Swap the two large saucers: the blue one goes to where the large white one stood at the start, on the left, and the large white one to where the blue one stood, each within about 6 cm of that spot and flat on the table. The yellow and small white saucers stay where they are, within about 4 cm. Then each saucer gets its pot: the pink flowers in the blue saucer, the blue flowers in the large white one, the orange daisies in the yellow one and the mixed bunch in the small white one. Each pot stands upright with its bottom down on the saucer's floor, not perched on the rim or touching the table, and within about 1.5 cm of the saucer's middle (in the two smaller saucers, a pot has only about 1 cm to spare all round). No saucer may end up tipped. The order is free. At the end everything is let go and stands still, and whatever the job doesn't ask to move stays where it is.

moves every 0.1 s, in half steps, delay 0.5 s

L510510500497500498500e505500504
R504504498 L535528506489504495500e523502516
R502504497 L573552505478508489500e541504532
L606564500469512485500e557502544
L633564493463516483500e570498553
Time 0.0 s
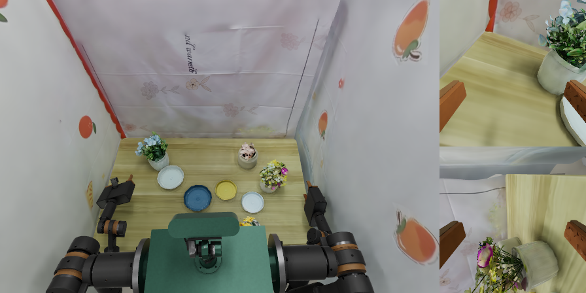C557 R590779373497539592500592461072e544786256 L377777388497538592595473514072e389800263

L653550487463520483500e577494558
L660532477465522487500e580488557
L651512468467522494500e578482556
L633494465472524497500e572478554
L611482466480522498500e562476547
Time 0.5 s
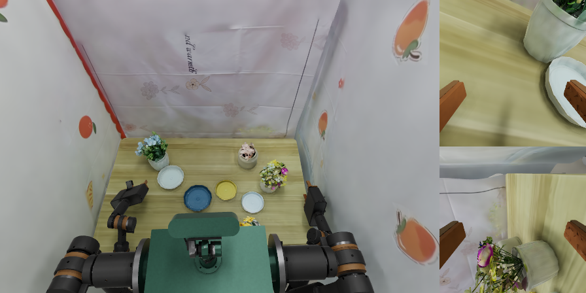C557 R590779373497539592500592461072e544786256 L396792386508558581593467514072e397800268

L578478474486514499500e546480535
L544482487493508500500e529486525
L516488502e512494511
L504494505
L501494506
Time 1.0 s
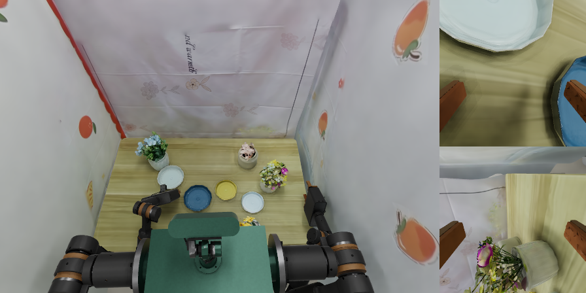C557 R590779373497539592500592461072e544786256 L437799375528581551593464506072e417796282

L499496504
L499496504
L501494506
L500496503
hold
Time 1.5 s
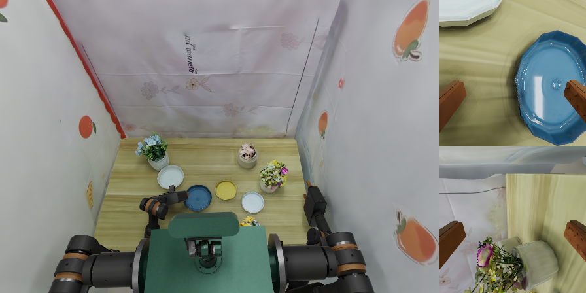C557 R590779373497539592500592461072e544786256 L443797373530583547593464504072e422794285

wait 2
L504512501500500500460
L509522501500500500460
L510524500499500502465
L508524499499500502476
L508526499500500500488
L507520497
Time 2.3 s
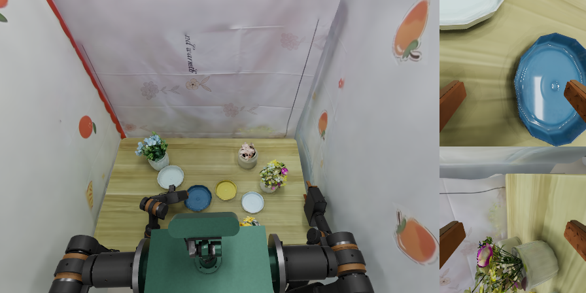C557 R590779373497539592500592461072e544786256 L444797373530582548593464503067e422794285

L504514498
L503506500498500499471
L500502500498500499471
L500500500500500500481
L500500500500500500493
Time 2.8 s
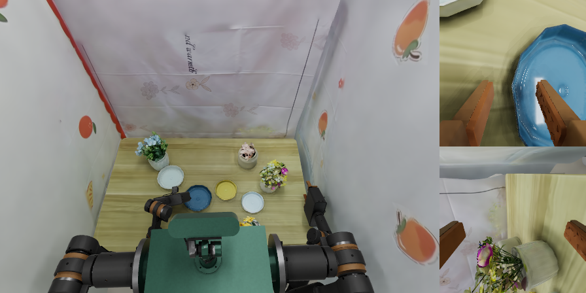C557 R590779373497539592500592461072e544786256 L446803374530582548593464503030e421795281

hold
hold
hold
L500486500
L500472500
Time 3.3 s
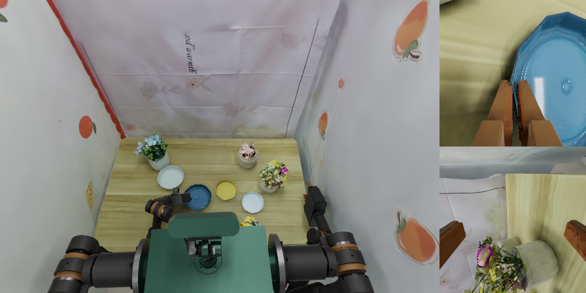C557 R590779373497539592500592461072e544786256 L446804373530583548593464503003e420795281

L503454520
L506440536
L508440557
L509448570
L508454565
L506460553
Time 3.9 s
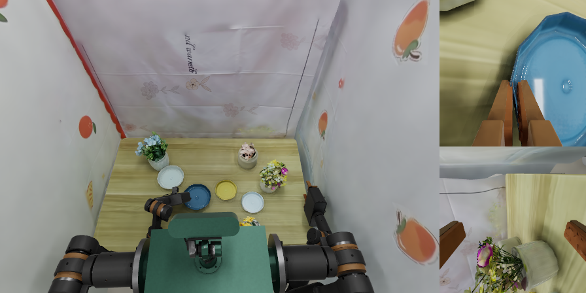C557 R590779373497539592500592461072e544786256 L446801374530583547593464504003e422794284

L503478530
L500492510
hold
hold
hold
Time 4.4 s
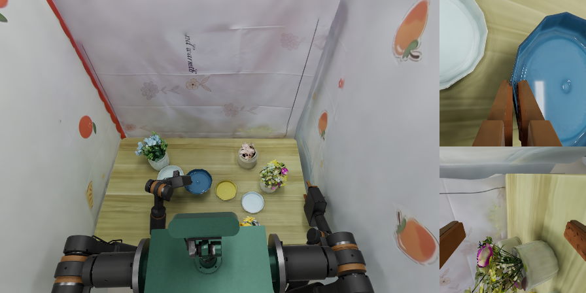C557 R590779373497539592500592461072e544786256 L448787390530583547593464504003e428787303

L503504512502504501498e493500507
L514514542504512505498e477500528
L520528576503518507498e463494552
L515536595500518503498e454488568
L506534598498516499498e450482573
L495526583497510498498e457480563
L493514554500504497498e472486539
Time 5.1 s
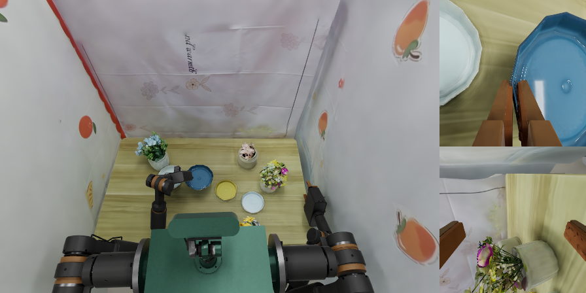C557 R590779373497539592500592461072e544786256 L450787393531583547594465501003e428785308

L494502523e488494516
L496500505
hold
hold
hold
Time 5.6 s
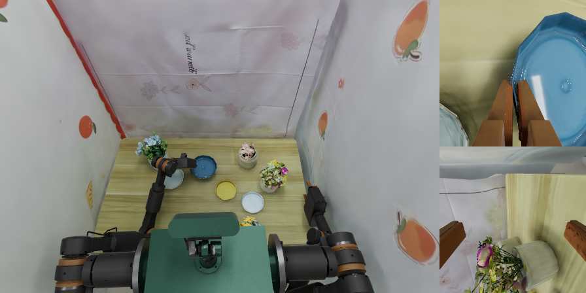C557 R590779373497539592500592461072e544786256 L452795417538582542593464488003e417782323

L500512500
L499524502
L499528502
L499528502
L500526500
L498520499
L498516499
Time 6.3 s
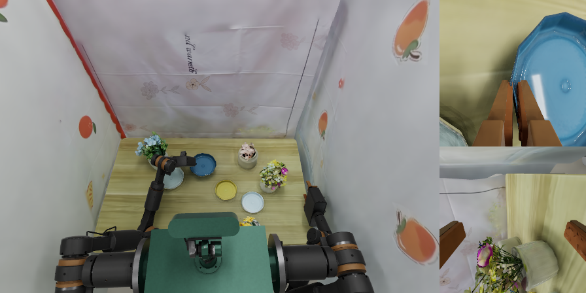C557 R590779373497539592500592461072e544786256 L452796417538582543592464487003e416782324

L500510500
hold
L500502500498500499525
L500500500498500499525
L500500500500500500518
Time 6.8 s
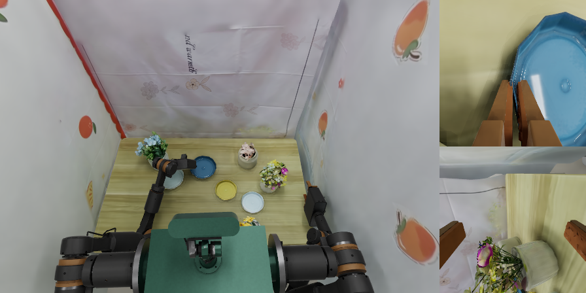C557 R590779373497539592500592461072e544786256 L452803418538582542593464487003e414784322

L500500500500500500506
hold
hold
hold
L492476501
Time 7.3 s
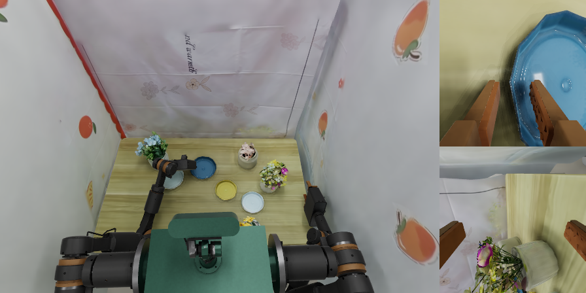C557 R590779373497539592500592461072e544786256 L452804418538583542592464487024e414784321

L480452503
L479440495
L482436484
L491462491
L498490499
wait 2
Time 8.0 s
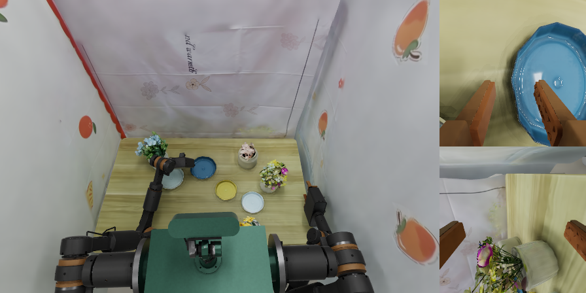C557 R590779373497539592500592461072e544786256 L449798417538583541592464487027e414782324

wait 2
L489504495496496499500e494502501
L461512479484486498500e480504503
L429520461472474497500e465508504
L405522447465464497500e452512505
L392518435462458498500e445510505
L390512431464456499500e445510505
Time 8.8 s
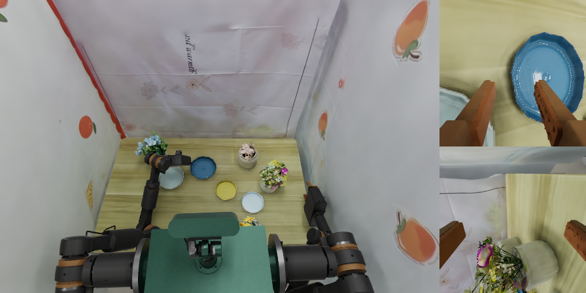C557 R590779373497539592500592461072e544786256 L447791415538583541592464488027e413781326

L401504436467460501500e449506505
L420500450474470501500e459502505
L451498469486482502500e473502503
L483498490496492502500e490500500
hold
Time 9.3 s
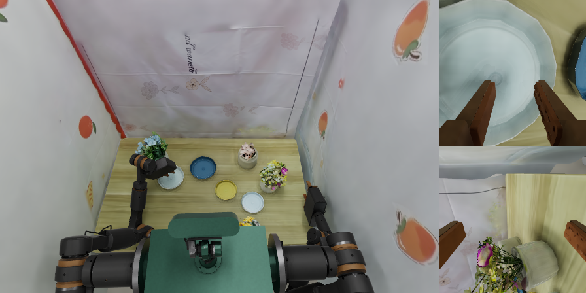C557 R590779373497539592500592461072e544786256 L425797401530592525589464529027e404783327

hold
hold
hold
L503510502
L508522503
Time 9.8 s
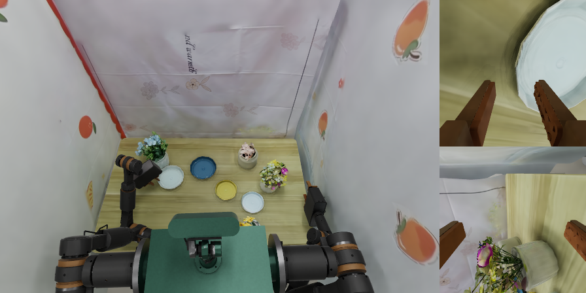C557 R590779373497539592500592461072e544786256 L410797391525596515581471551027e396784327

L508522503
L506524502
L506526502
L504516501
L502508501
L502508501
L502506501500500500473
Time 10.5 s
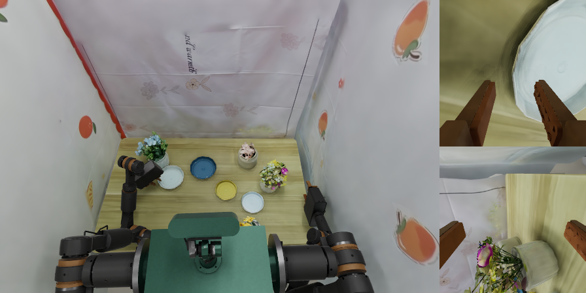C557 R590779373497539592500592461072e544786256 L412800392525596515581471551027e396785326

L500502500500502500473
L500500500500502500483
L500500500500500500494
hold
hold
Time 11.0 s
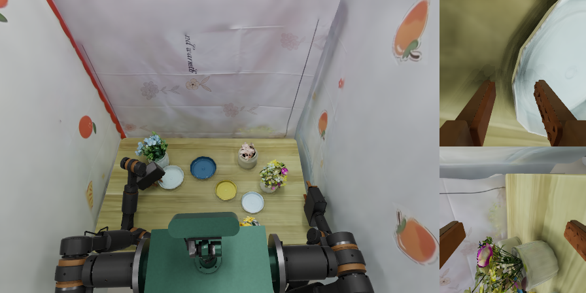C557 R590779373497539592500592461072e544786256 L413804393525596515581471551023e396786324

hold
L505488494
L511478485
L530458479
L546440474
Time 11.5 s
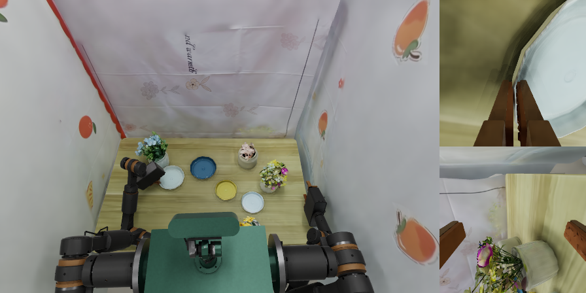C557 R590779373497539592500592461072e544786256 L413804393525596516581471551002e396786324

L563442481
L574448489
L566456491
L557464492
L532480496
L507494500
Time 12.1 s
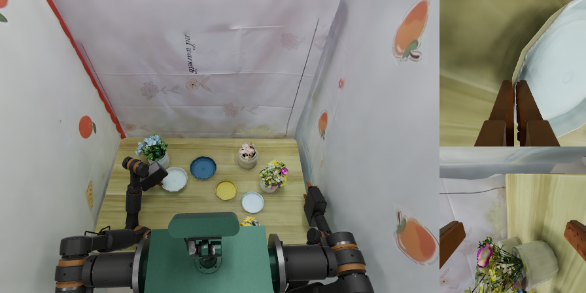C557 R590779373497539592500592461072e544786256 L422793387524596514581472551001e403784326

hold
hold
hold
L514510491502518501500e491506496
L547536465502560501500e471520486
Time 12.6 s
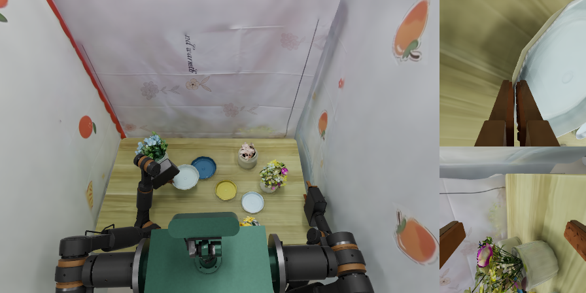C557 R590779373497539592500592461072e544786256 L433786385525596515581471550001e412780329

L566558436499586502500e457530481
L547550438497566500500e464524482
L515524472497526500500e484512491
L502506494
hold
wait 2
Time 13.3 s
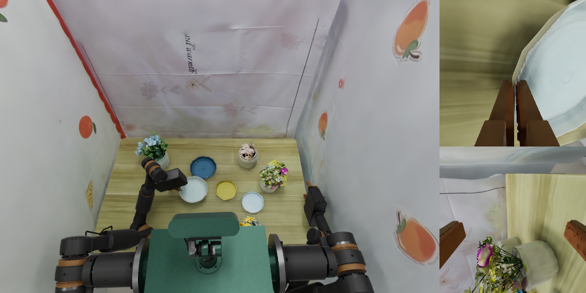C557 R590779373497539592500592461072e544786256 L444795375529596501596471505001e407783327

L502512501
L502524501
L501528498
L501528498
L501526498
L500520500
L500514500
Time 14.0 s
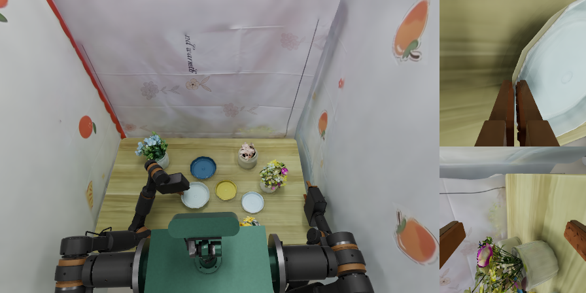C557 R590779373497539592500592461072e544786256 L445797375529596501596471503001e405785325

L500508500
L498504499
L498502499500500500527
L500502500500500500527
L500502500500500500519
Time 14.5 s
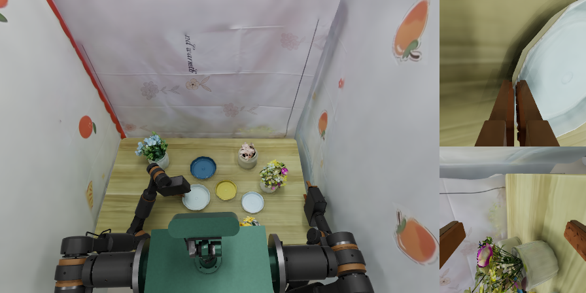C557 R590779373497539592500592461072e544786256 L445803375529596501596471503001e403787322

L500500500500500500507
hold
hold
hold
L493476500
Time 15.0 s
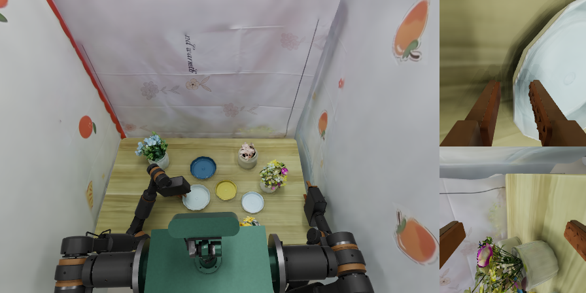C557 R590779373497539592500592461072e544786256 L445804375529596501596471504024e402787322

L486452499
L486440502
L486436502
L493462503
L500490503
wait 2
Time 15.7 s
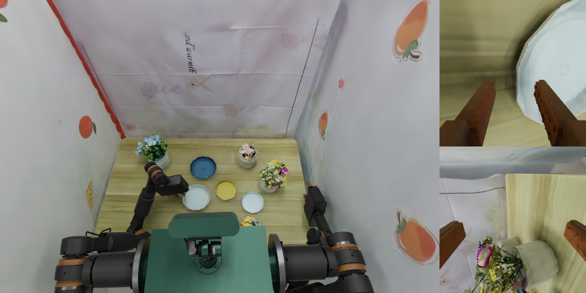C557 R590779373497539592500592461072e544786256 L442796374528596500596472503028e403785325

L504500508498494499500e502498501
L516504526496478495500e504494505
L529508548491462491500e505490511
L537512566488450489500e508486516
L538516577487444488500e510484517
L537518576485444487500e509482519
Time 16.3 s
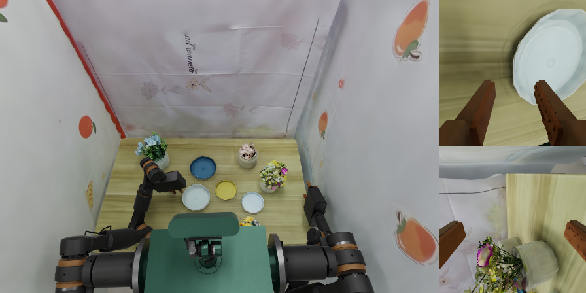C557 R590779373497539592500592461072e544786256 L441791375529596501596471504028e405782329

L530516568485450487500e508484516
L520514554487460491500e508486513
L512508531492476494500e504492508
L505502511497492498500e500498503
hold
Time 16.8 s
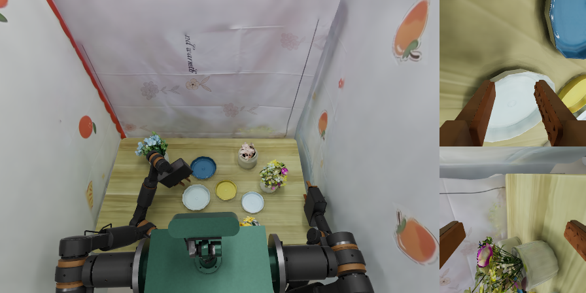C557 R590779373497539592500592461072e544786256 L452795393538592506578465552028e407779331

hold
hold
hold
L506510505
L510520510
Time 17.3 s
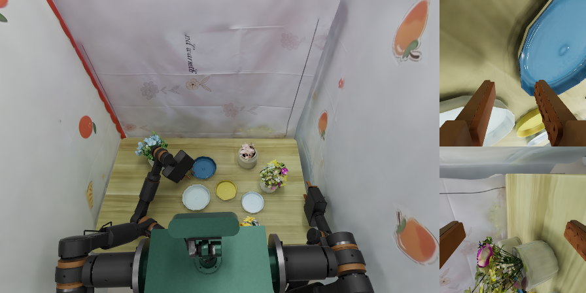C557 R590779373497539592500592461072e544786256 L454797400541591508564465569028e408777334

L509520509
L505520506
L505524506
L504520505
L503514502
L502506501500500500473
L500502500500500500473
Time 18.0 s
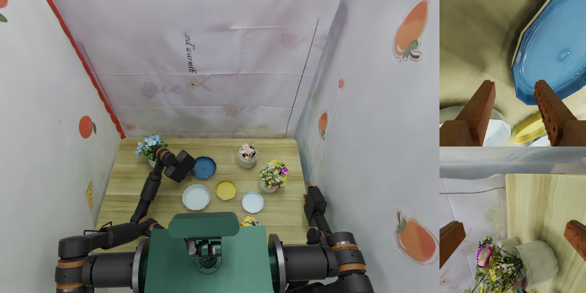C557 R590779373497539592500592461072e544786256 L456801403541591508563465569028e408777334

L500500500502500501482
L498500499500500500494
hold
hold
hold
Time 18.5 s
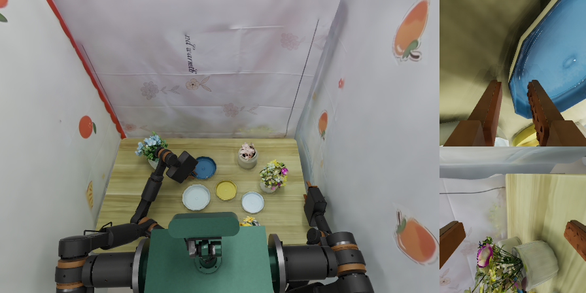C557 R590779373497539592500592461072e544786256 L457804403541591508563465569012e408777333

L500486500
L500472500
L485454494
L469440488
L452444481
L440452474
L446462476
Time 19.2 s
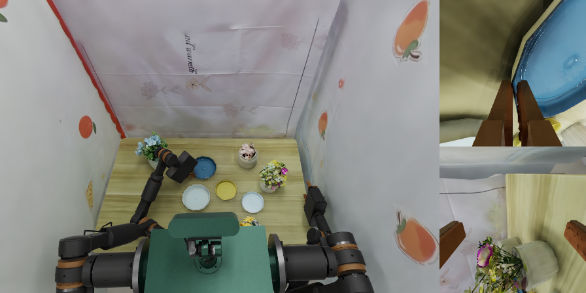C557 R590779373497539592500592461072e544786256 L457802403541591508564465569003e408777334

L455468480
L475482490
L496496499
hold
hold
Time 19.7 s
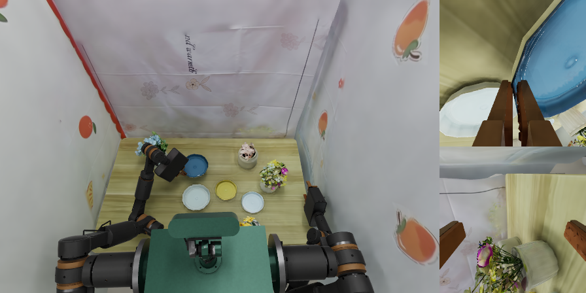C557 R590779373497539592500592461072e544786256 L445788397541591508564465569003e406776336

L471514489e484514488
L410542460e450544459
L369560435e426562435
L393548443e439548444
L454520475e474520474
L491504496
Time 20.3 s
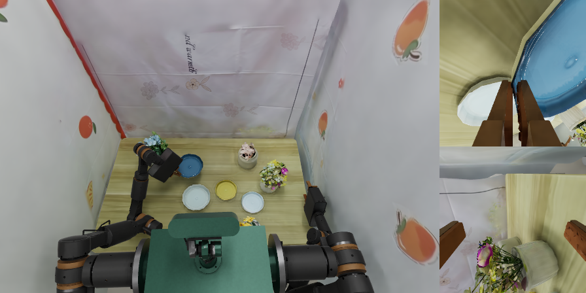C557 R590779373497539592500592461072e544786256 L440786395541591509564464568003e402778334

hold
hold
hold
L500512500
L500524500
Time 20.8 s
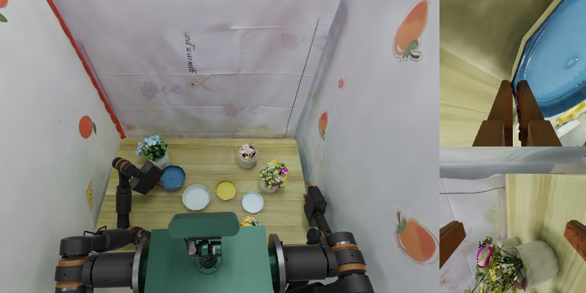C557 R590779373497539592500592461072e544786256 L419795385541591508563465569003e392786325

L500528500
L500528500
L498526499
L498520499
L498516499
L500508500
L500504500
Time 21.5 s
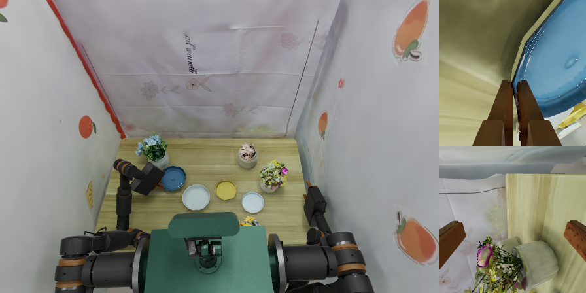C557 R590779373497539592500592461072e544786256 L419799385542591509563464569003e391787323

L500502500500500500525
L500500500500500500525
L500500500502500501518
L498500499500500500506
hold
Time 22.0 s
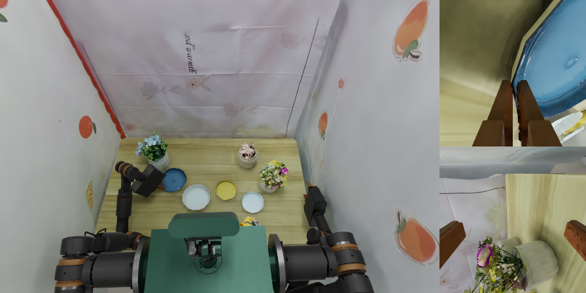C557 R590779373497539592500592461072e544786256 L419804385541591508563465569003e390789320

hold
hold
L495476494
L488452486
L483440493503500500529
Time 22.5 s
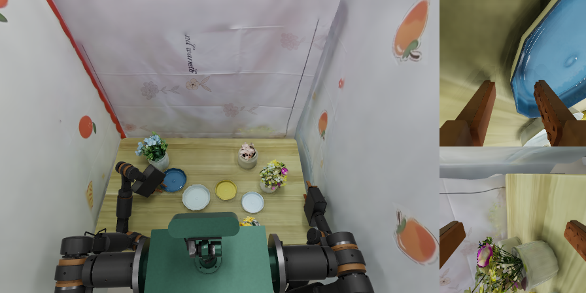C557 R590779373497539592500592461072e544786256 L419804385541591508563465569027e390789321

L481436496503500500529
L490464500500500500520
L499490504500500500508
hold
hold
hold
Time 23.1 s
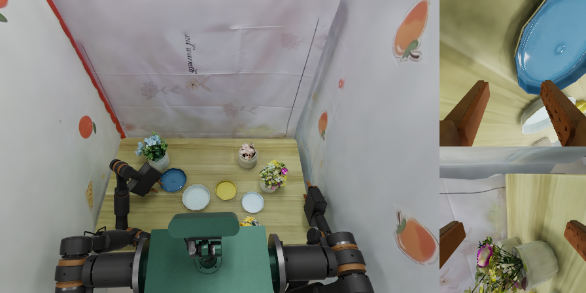C557 R590779373497539592500592461072e544786256 L415793382541591508564465569048e391786324

L505500504501496496500e504502495
L518494516501482481500e514506488
L534484532501462464500e529512477
L539476545499446450500e542514466
L529468555494436439500e549514459
L509462563490428431500e555514454
L484462563488422427500e563510447
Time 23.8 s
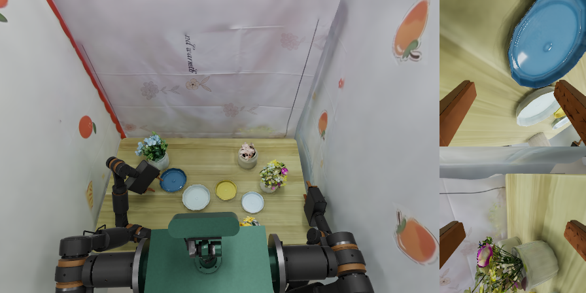C557 R590779373497539592500592461072e544786256 L417790385546588512557461572057e393785325

L455468556487422426500e564508445
L432478543485426428500e562502448
L419490530485432435500e557498452
L420500516488444445500e548496461
L432506503492458460500e537494470
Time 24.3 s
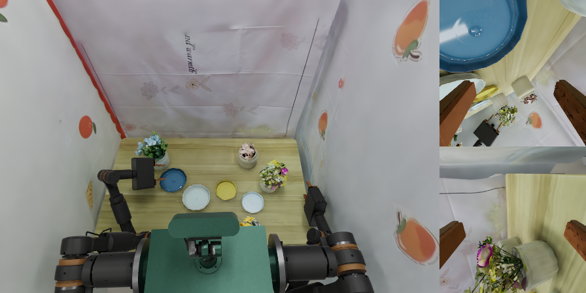C557 R590779373497539592500592461072e544786256 L422782400569557544484453587057e404788316

L457506498494474478500e520496482
L486504499497492493500e507498493
hold
hold
hold
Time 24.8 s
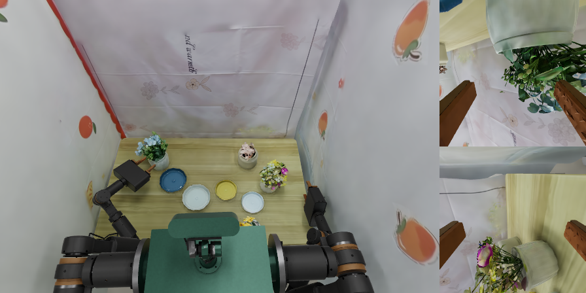C557 R590779373497539592500592461072e544786256 L403777409553525581418494557057e418789304

hold
L506500509
L513502519
L515502523
L511500515
L511502515
L512504521
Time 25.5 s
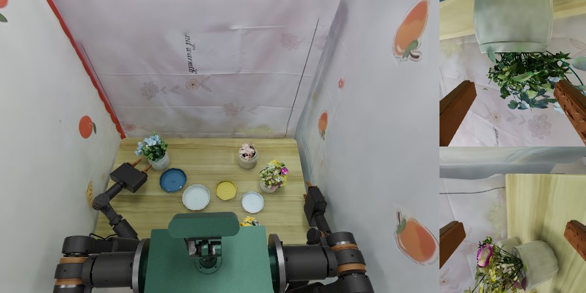C557 R590779373497539592500592461072e544786256 L400778409549523584414500550057e421788302

L514506522
L515506523
L512504518
L512502518
L514504522
